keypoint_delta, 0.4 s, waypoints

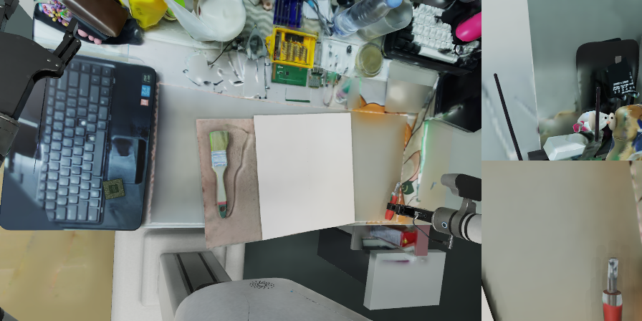R 661 678 -186, 0 100 -1, 98 0 -21, 15. L -106 478 152, 33 26 91, 94 4 -35, 63. Camera 712, 32 95 -7, 95 -32 0

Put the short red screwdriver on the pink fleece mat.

R356482542513500497485500507 L503499495499508498498511497
